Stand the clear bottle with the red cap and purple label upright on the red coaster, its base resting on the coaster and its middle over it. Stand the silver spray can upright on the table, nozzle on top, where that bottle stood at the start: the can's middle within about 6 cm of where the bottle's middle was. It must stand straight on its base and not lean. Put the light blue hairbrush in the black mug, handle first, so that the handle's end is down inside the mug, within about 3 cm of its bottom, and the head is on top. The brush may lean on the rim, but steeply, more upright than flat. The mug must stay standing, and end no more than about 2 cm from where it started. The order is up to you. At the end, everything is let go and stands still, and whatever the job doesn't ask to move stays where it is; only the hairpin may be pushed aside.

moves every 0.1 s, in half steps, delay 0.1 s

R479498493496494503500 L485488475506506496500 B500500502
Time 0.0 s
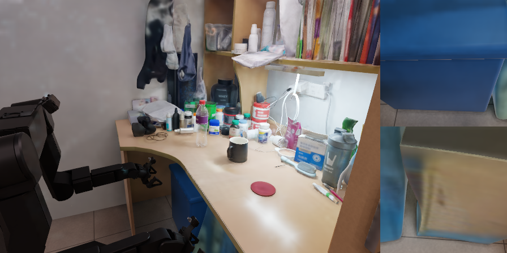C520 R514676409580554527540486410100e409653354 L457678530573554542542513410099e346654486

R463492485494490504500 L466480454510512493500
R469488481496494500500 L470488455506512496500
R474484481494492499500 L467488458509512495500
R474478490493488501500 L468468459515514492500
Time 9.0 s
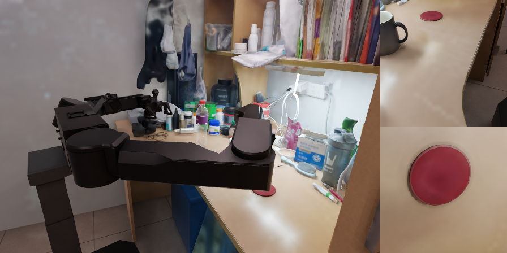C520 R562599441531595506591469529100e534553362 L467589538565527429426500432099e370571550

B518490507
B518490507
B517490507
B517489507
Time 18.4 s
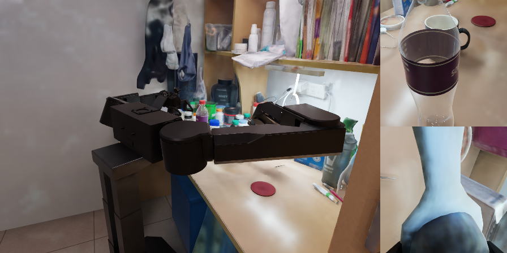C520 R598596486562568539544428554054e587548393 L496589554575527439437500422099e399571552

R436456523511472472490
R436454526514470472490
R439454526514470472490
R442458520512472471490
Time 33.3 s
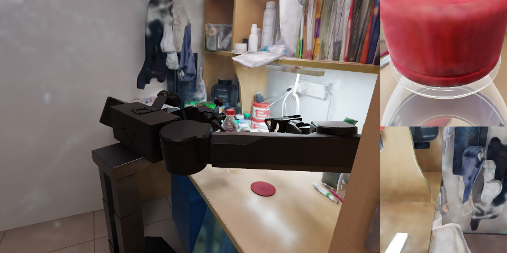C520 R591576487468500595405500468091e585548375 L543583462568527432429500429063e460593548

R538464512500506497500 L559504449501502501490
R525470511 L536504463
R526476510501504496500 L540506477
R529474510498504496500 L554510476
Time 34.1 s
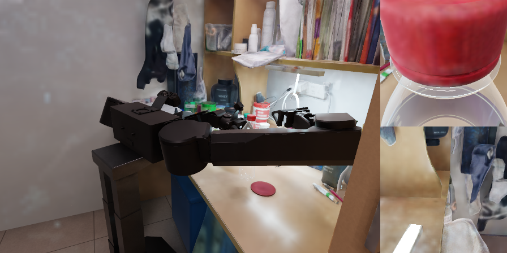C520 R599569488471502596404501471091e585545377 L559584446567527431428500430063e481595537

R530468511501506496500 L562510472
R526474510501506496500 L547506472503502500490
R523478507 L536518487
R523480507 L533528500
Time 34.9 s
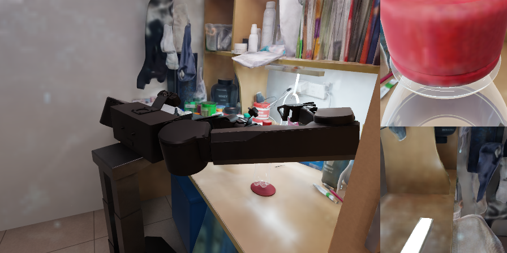C520 R604563489473503596404502473091e585543379 L572587440568527432429502430063e490594530

R515486508499502499500 L514524496
R516484506 L514522496
R516484506500504497500 L511524497
R513488506 L508518500
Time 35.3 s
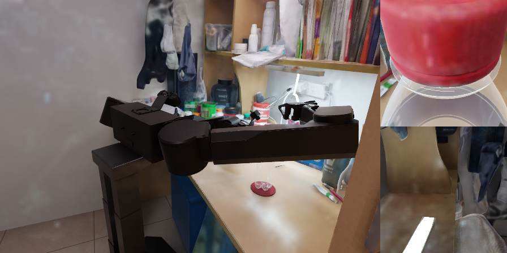C520 R605562490473504596404501473091e585542380 L573590439568527431429502430063e490595528

R509492505 L506514500
R507494504 L504510501
R507494504 L504510501
R507494504 L504510501
R504492504 L504510501
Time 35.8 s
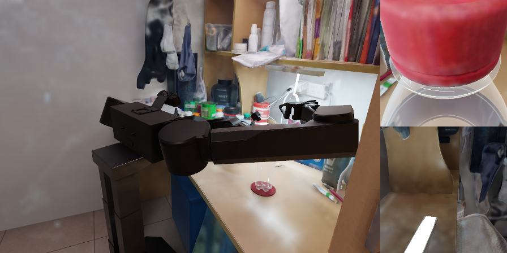C520 R606562490474504596404502474091e585542380 L574591439568527432429501430063e491596528

R503494503 L504508501
L503504500
L503504500
L501504501
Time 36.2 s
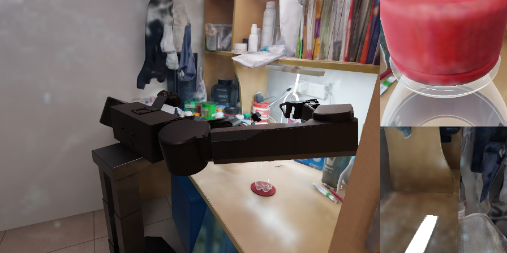C520 R607561490474504596403502474091e585541381 L574591439568528432429501430063e491596528

L501504501
L501504501
L501504501
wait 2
L501502501500500500527
L501502501500500500527
L500502503500500503523
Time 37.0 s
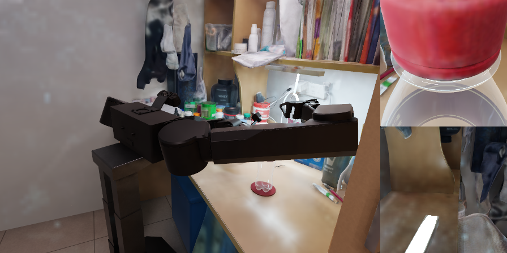C520 R607561490474504596403502474091e585541381 L574592439568528432429501430075e491596528

L497490500499500499505
L497486500
L496488499
L497492500
L481470518
L464450535
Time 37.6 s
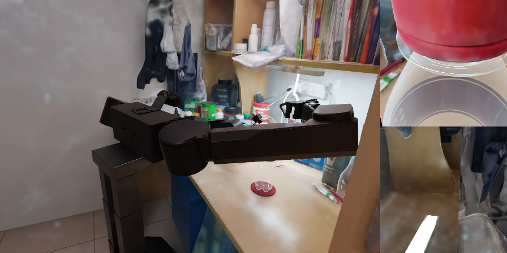C520 R607561490474504597403502474091e585541381 L574593439567529432429501430088e490595529

L444430557500500497500
L436422574505498494500
L436450569518496486500
L441486554527496481500
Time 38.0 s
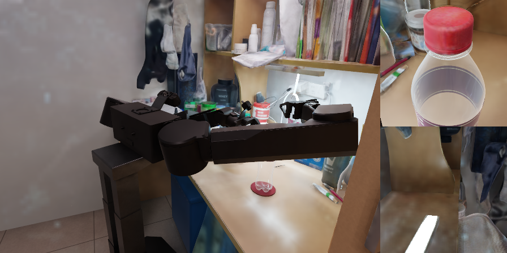C520 R607561490474504597403502474091e585541381 L564582450568530433429504429088e482593536

L459506531521498489500
L461518529523498489500
L457530536533498484500
L445538547536500487500
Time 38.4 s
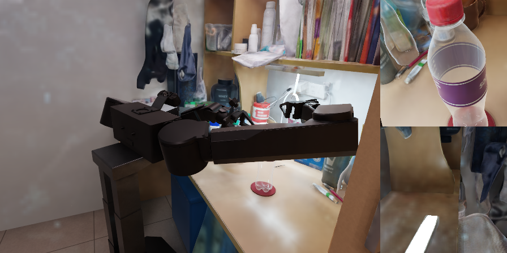C520 R607561490474504597403502474091e585541381 L557582458574532441433525430088e473590543

L448536553536498487500
L449534548537500485500
L447532547536502487500
L449532551535502488500
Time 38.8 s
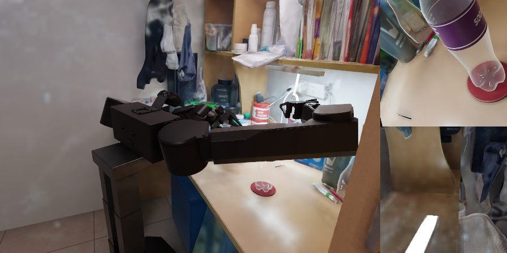C520 R607561490474504597403502474091e585541381 L548589469579538451438550439088e460588550

L449530554536504487500
L468520533521502495500
L469518534521502497472
L461522540532508491472
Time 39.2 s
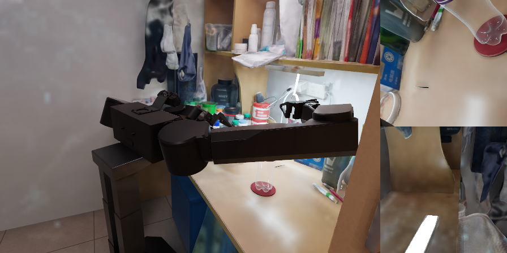C520 R607561490474504597403502474091e585541381 L540594478581541458442566453082e447585554

L469516537522502493485
L469516544521500497500
L463520542532510494500
L471512536522504496500
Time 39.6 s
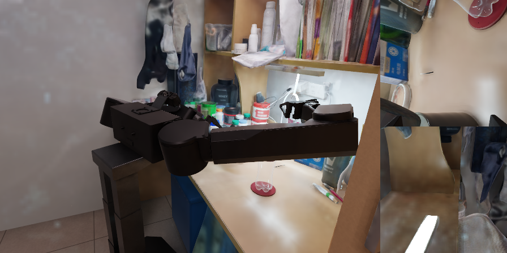C520 R607561490474504597403502474091e585541381 L534597485581544462444577469059e439582555

L472512547523502499500
L464516543531512495500
L472508540521504497500
L470510548521502500500
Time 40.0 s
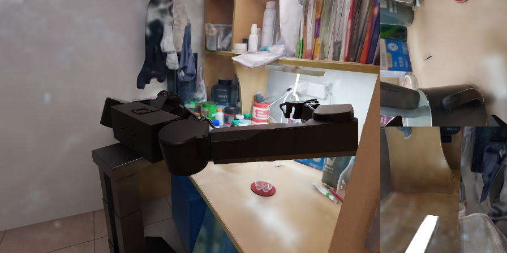C520 R607561490474504597403502474091e585541380 L529600494581548466446583487059e429578556

L466512547532512497500
L461510565537512498500
L459512570534512501500
L464506564534514501500
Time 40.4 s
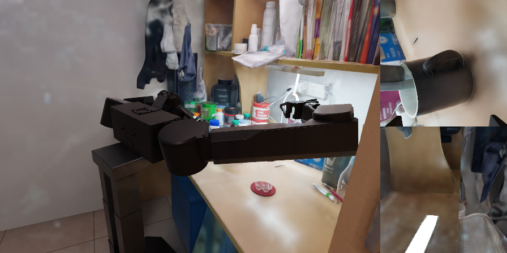C520 R607561490474504597403502474091e585541380 L522604504578554469447584512059e419574556

L464508564534512504500
L467504567534512504500
L464508564534514507500
L465510563532514510500
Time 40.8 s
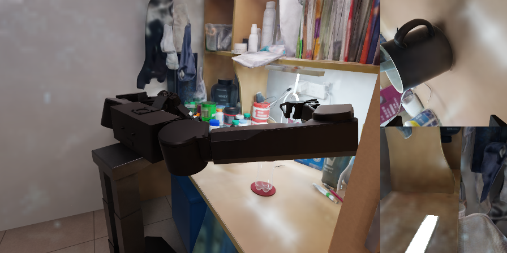C520 R607561490474504597403502474091e585541380 L515605516574562475449576540059e410568555

L465508563530514511500
L470508564530514511500
L471506568530514511500
L471506568531514514500
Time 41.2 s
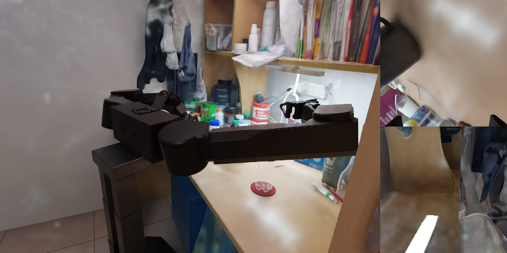C520 R607561490474504597403502474091e585541380 L509607527566573481452560564059e404563553

L471504568531512514500
L474502568529512515500
L473504567529512515500
L474502568529512515500
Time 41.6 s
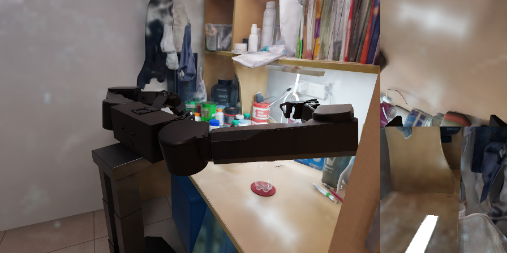C520 R607561490474504597403502474091e585541380 L504608539556582491458538582059e402559552

L473502567527512518500
L477498568527512518500
L477498568529510518500
L478498566528510520500
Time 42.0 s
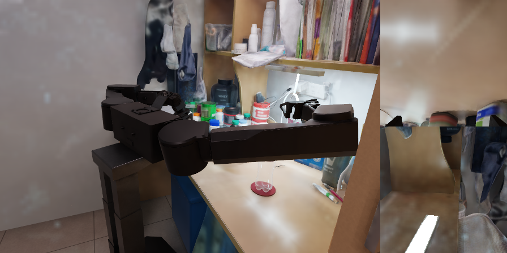C520 R607561490474504597403502474091e585541380 L500608551545589504466513593059e401556552

L477498562525512520500
L481494563528512520500
L482496562527512521500
L489496539513504512500
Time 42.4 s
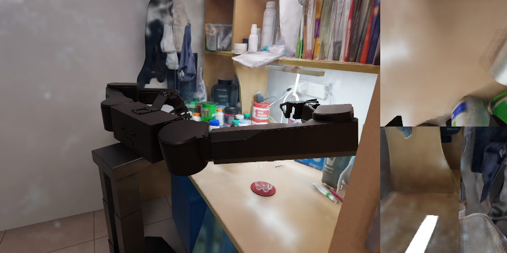C520 R607561490474504597403502474091e585541380 L495607562532593519477489597059e402554552

L493496534512504511500
L493496534516510515500
L495496536516506512500
L497496524510502506500
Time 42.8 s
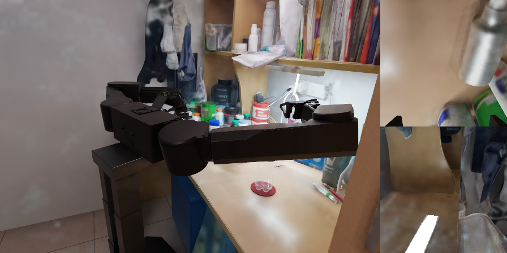C520 R607561490474504597403502474091e585541380 L493606569525593528484476596059e403552552

L497498519507504507500e510478501
L498496520510506509500e511476499
L497492521510504509500
L498498517507504507500
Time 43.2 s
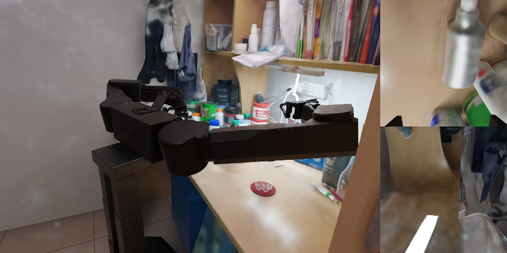C520 R607561490474504597403502474091e585541380 L492606572522592533489469594059e404550552

L495498520509502508500
L495496520509502508500
L501496517507504507500
L501498511e508482500
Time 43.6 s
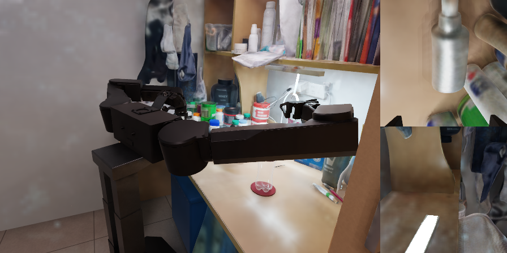C520 R607561490474504597403502474091e585541380 L491606575518591537493464593059e405549552

L502498507e507484498
L500496503
hold
hold
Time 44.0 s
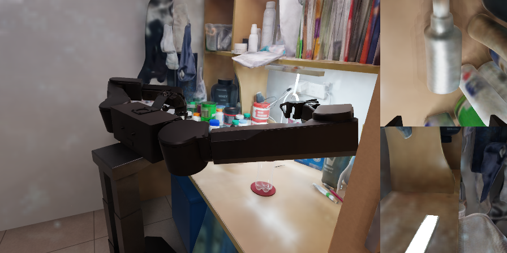C520 R607561490474504597403502474091e585541380 L491605576517591539494462592059e406548552

L505528512497498500500
L511554523
L502550518
L498558517498496506500
L506554524
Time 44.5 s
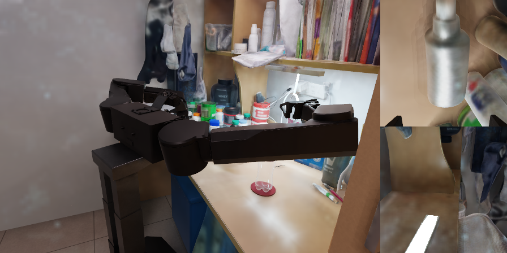C520 R607561490474504597403502474091e585541380 L493612579518591537493464593059e409549553

L504560525
L498546517
L498534517
L501530514
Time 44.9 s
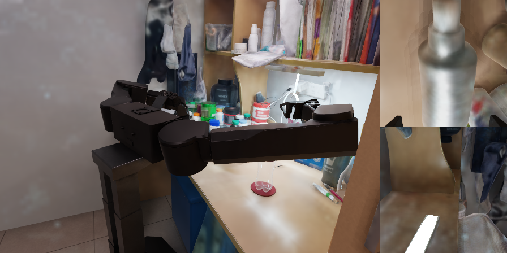C520 R607561490474504597403502474091e585541380 L495621583518591537492464593059e412552554

L499534510
L498528509
L498522509
L499520507
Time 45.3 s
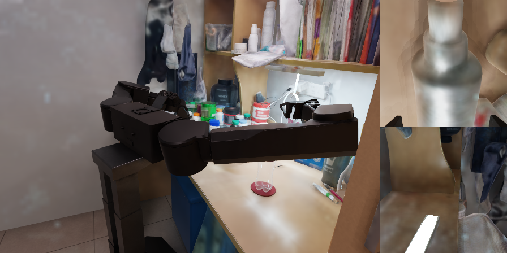C520 R607561490474504597403502474091e585541380 L495625585517591537492464593059e414553555

L499522507
L499522507
L497520506
L496514504
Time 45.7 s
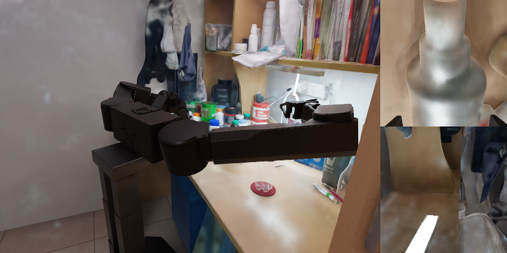C520 R607561490474504597403502474091e585541380 L496628586517591537492464593059e416554555

L496510502
L496508502
L497508500
L497506500
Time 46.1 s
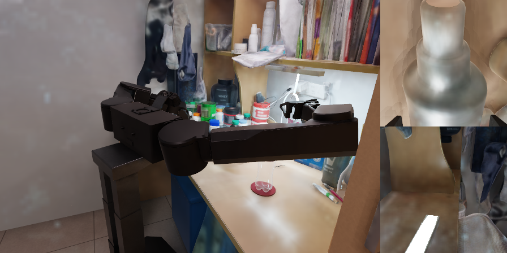C520 R607561490474504597403502474091e585541380 L496629586517591537492464593059e416554556

hold
hold
hold
L500500500497500500460
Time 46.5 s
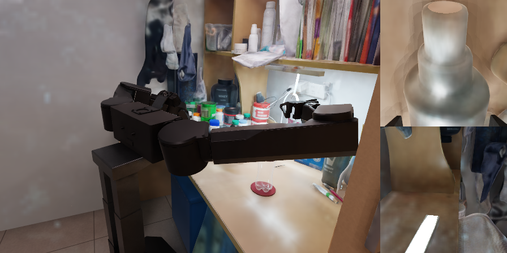C520 R607561490474504597403502474091e585541380 L496629586517591537492463593059e416555556

L500500500497500500460
L500500500500498500460
L501500499500498500460
L501500496497500500460
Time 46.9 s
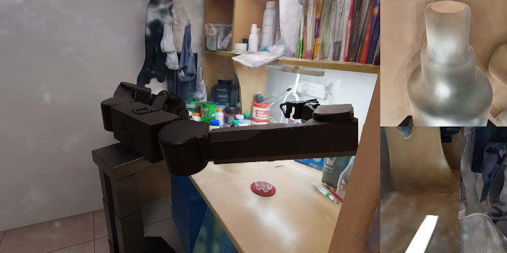C520 R607561490474504597403502474091e585541380 L496629587516591537492463593045e416554556

L501500496499502499460
L498470485
L493444472
L496416459496500496490
L495398461494496495490
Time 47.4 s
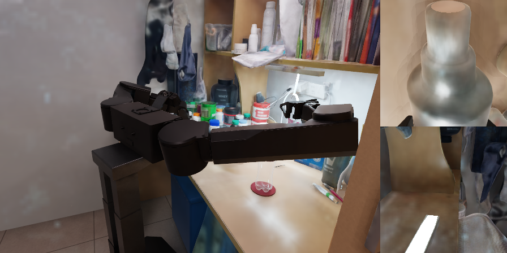C520 R607561490474504597403502474091e585541380 L494626582513593535494466594045e415553555

L501424469484490491490
L507458471472486489490
L502480483471482493490
L502484489470480495490
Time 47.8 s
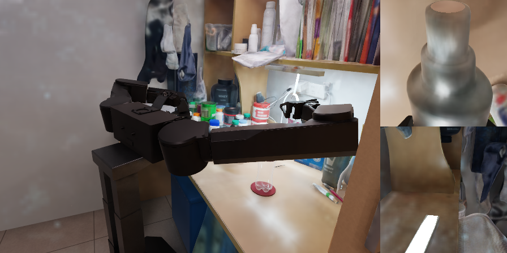C520 R607561490474504597403502474091e585541380 L495616573514597520486482597045e412550554

L504484490470478495490
L504488490470478495490
L508486488470480495490
L508488488470478495490e506488500
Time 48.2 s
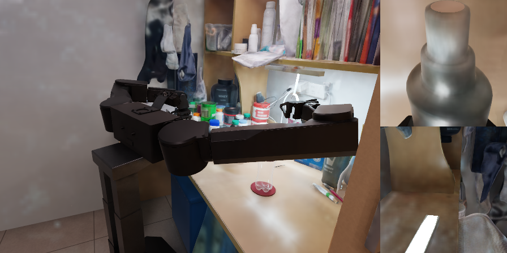C520 R607561490474504597403502474091e585541380 L494615569514599497472506596045e412550554

L511488488470478495490e507486498
L505488491473480497490
L508486491473478497490
L509488490470478497490
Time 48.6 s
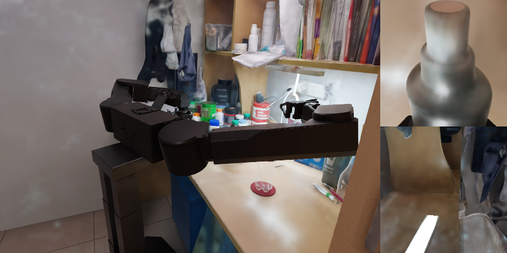C520 R607561490474504597403502474091e585541380 L495615564518595476458529586045e413550554

L512488487470478497490
L512492489472476499490
L513490488471478496490
L512490489471478496490e506494500
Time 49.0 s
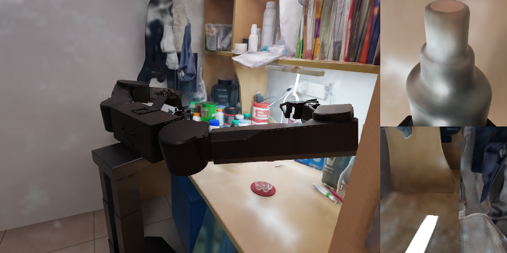C520 R607561490474504597403502474091e585541380 L497614560523588458446548569045e413551555

L512490489472476499490e506492500
L507494495475476504490
L512490492473476500490
L514492491472476499490
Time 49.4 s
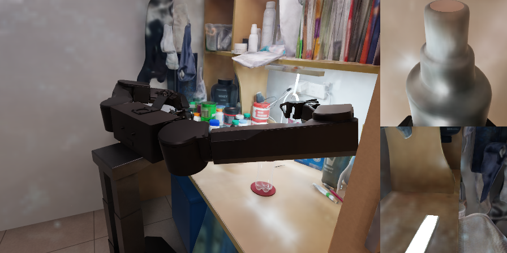C520 R607561490474504597403502474091e585541380 L499614556531577444435561546045e414552555

L513494488472476499490
L514492491473476500490
L512490492473476500490
L512490495473474500490
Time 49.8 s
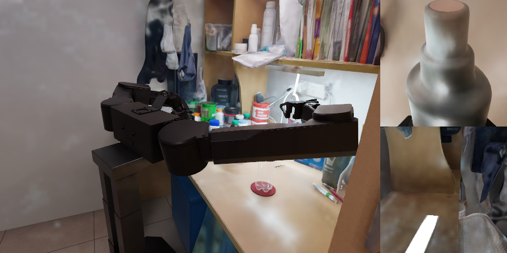C520 R607561490474504597403502474091e585541380 L501614552541564434428567520045e414554555

L511492497473474503490
L511492497473474503490
L511492497473474503490
L511492497473474503490
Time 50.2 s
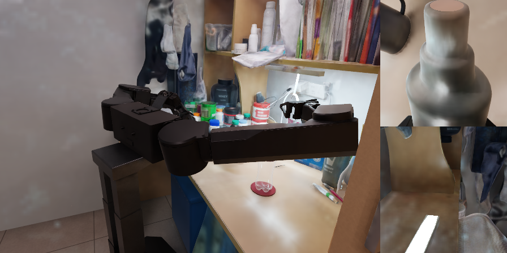C520 R607561490474504597403502474091e585541380 L505614548551551430425565493045e414557556

L511492499473474503490
L508492500475474504490
L509494502475472504490
L507494501475472504490
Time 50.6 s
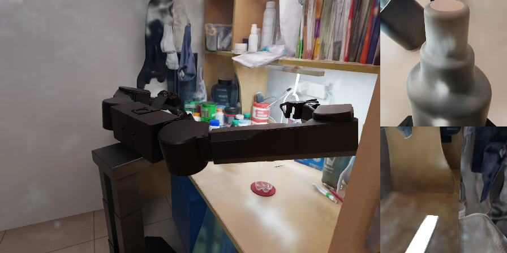C520 R607561490474504597403502474091e585541380 L508614545562539432426557466045e414560556

L506494500475474504490
L507492498475476504490
L508492497473474506490
L508494494475476507490
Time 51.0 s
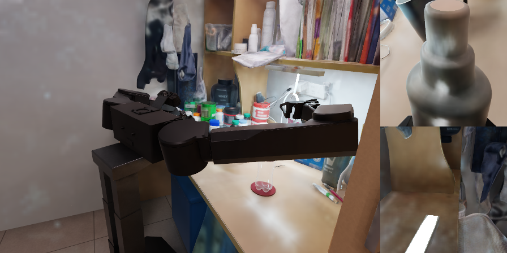C520 R607561490474504597403502474091e585541380 L512615545573529439433544441045e413563556

L507494493475476507490
L508492494475476507490
L505496491475476507490
L508498491475476507490
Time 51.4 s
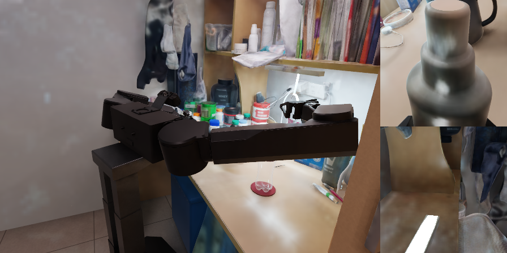C520 R607561490474504597403502474091e585541380 L515615543582523448444526422045e411565555

L505502488475478510490
L505502488474478511490
L498514490483488507490
L493526493e494520497
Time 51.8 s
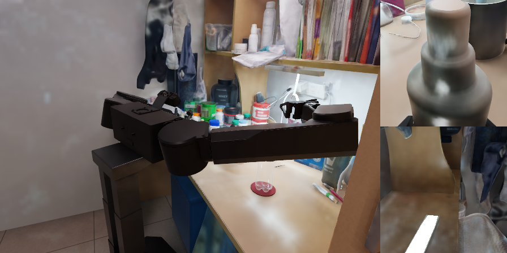C520 R607561490474504597403502474091e585541380 L518616542589520459457507410045e410567555

L494530500499498501490e499522499
L500516506
L505502512501496496490
L506504511
